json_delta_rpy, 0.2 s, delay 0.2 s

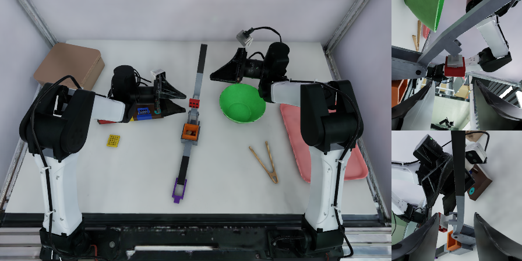R 485 -67 143, 18 98 1, 58 -10 -81, 38. L 400 36 113, 7 -99 -8, 30 -5 95, 49. Camera 1 4 715, 44 -2 -90, 0 -100 2

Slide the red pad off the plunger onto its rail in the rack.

{"right": {"position": {"x": -0.4, "y": -0.6, "z": 0.2}, "grip": 0.42}, "left": {"position": {"x": 0.1, "y": 0.0, "z": 0.6}, "grip": 0.54}}
